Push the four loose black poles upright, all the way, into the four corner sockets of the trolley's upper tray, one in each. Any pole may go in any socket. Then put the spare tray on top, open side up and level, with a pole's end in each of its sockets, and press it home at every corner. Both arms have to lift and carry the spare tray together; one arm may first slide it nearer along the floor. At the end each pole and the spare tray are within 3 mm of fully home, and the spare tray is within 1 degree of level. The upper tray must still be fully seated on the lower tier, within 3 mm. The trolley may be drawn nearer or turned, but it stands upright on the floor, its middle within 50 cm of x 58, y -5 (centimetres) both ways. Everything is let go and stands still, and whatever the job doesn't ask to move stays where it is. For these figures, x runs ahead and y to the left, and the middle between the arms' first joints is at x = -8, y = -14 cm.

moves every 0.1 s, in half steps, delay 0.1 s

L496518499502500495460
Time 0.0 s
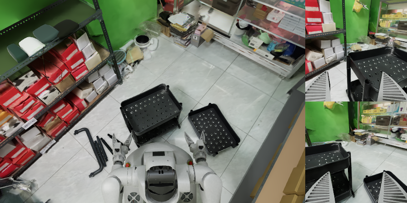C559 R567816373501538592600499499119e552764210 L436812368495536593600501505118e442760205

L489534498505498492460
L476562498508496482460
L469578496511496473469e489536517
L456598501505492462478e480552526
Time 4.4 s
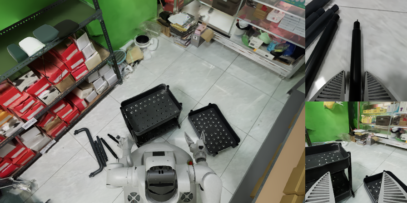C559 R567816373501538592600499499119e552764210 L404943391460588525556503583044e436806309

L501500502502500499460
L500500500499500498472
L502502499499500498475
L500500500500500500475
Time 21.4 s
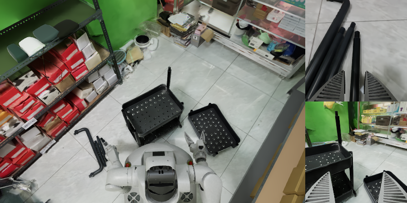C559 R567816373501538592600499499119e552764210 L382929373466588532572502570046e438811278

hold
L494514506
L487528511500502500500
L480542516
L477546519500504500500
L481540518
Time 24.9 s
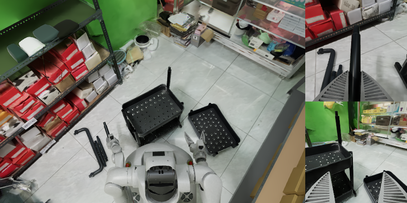C559 R567816373501538592600499499119e552764210 L390888390455564562588522542025e437808257

L551372535518538544490
L556374537518538544490
L562376537517538547490
L567378539517538547490
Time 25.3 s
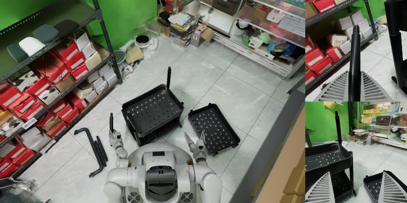C559 R567816373501538592600499499119e552764210 L402862397457541580586546523025e429802248

L574384541515540548490
L581388543513540548490
L587396545511538549490
L591400546511538549490
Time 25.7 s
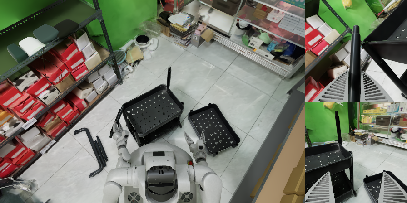C559 R567816373501538592600499499119e552764210 L417840405470520593570571507025e417798249

L597410550511538549490
L604416552512538551490
L610426552510536552490
L613434553510536552490
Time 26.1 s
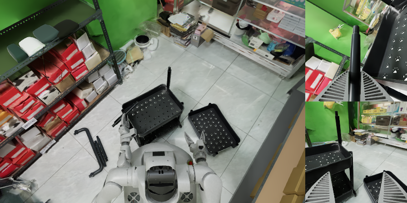C559 R567816373501538592600499499119e552764210 L438824414492506599541591498025e406795259

L616440556510536552490
L618446557510534552490
L618452557511532554490
L617452558511532554490
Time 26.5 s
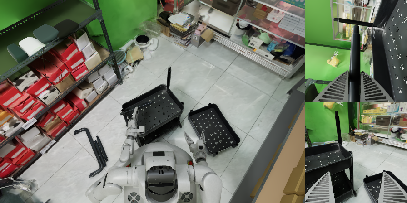C559 R567816373501538592600499499119e552764210 L464814424516502599505600497025e399793276

L620452557511532554490
L622452554511530555490e502488599
L621454552511530555490
L623456551511528554490
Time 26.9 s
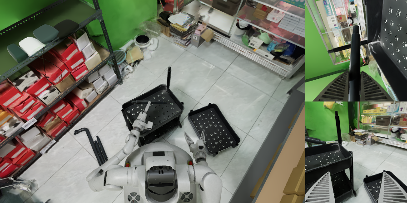C559 R567816373501538592600499499119e552764210 L489809433536507593467594506025e399791295

L622454550511528555490
L621452546513526555490
L619450542514526557490
L618450538513524555490
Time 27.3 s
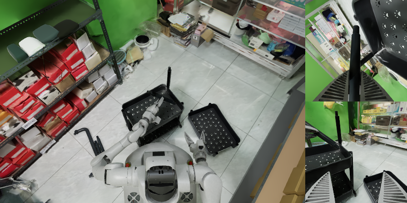C559 R567816373501538592600499499119e552764210 L514805440549519585436574520025e404786317

L615448535514524557490e565452617
L613450531514524557490
L612454521514524557490
L607452519517522558490
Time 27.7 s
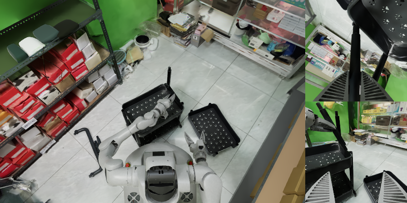C559 R567816373501538592600499499119e552764210 L537800445552534578417541537025e417776339

L590456514516520550490
L578460510513518542490
L553474506510512533490
L541480502507508525490
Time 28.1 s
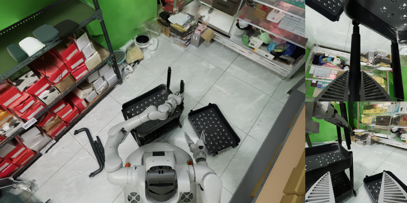C559 R567816373501538592600499499119e552764210 L553796447549545575414509551025e432762354

L522500501504504511490
L509512501
L501516502
L496514501
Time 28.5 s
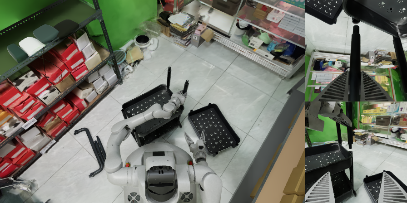C559 R567816373501538592600499499119e552764210 L557796447547547575415501553025e438758357

L498506501
L498504501
hold
hold
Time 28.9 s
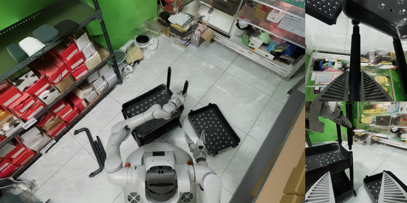C559 R567816373501538592600499499119e552764210 L557798447547547575415501553025e437758357

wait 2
L500504500
L501506497502500499490
L502508495
L502510495
L503510497
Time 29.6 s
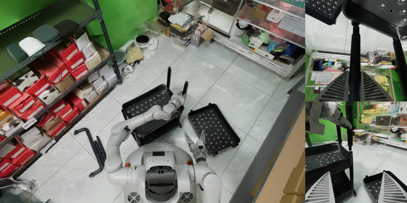C559 R567816373501538592600499499119e552764210 L557799447547546575415501553025e437759356

L502510499
L502506499
L500508500
L500510500
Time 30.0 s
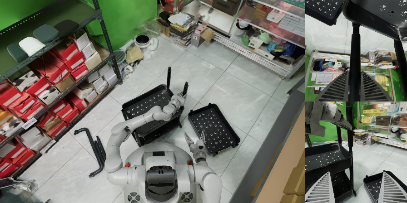C559 R567816373501538592600499499119e552764210 L558801446547546575415501553025e437760356

L500510500
L498510501
L498510501
L498510501
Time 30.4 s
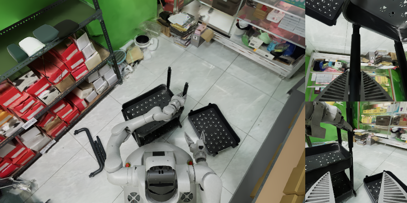C559 R567816373501538592600499499119e552764210 L558802446548546575415501553025e437761356

L498510501
L498512501
L498514501
L498514501
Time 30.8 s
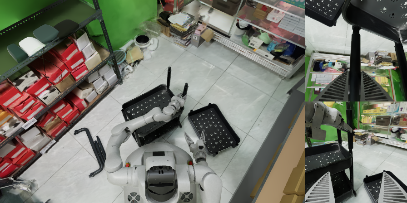C559 R567816373501538592600499499119e552764210 L558804446548546575415501553025e437762355

L498508501
L499508503
L499510503
L498512501
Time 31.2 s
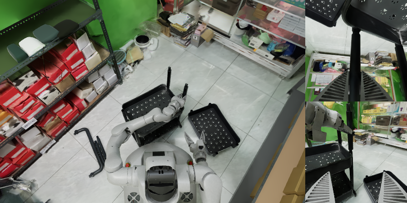C559 R567816373501538592600499499119e552764210 L558806446548546575415501553025e437763355

L498512501
L498510501
L498512501
L498514501
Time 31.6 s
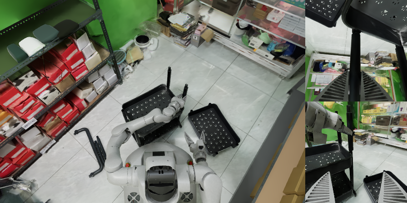C559 R567816373501538592600499499119e552764210 L558808446548546575415501553025e438763355

L498512501
L498508501
L496508501
L496510501
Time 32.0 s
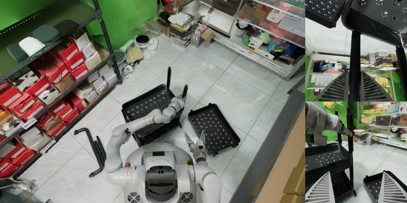C559 R567816373501538592600499499119e552764210 L558810446548546575415501553025e438764354

L498510501
L498512501
L496510501
L497508503
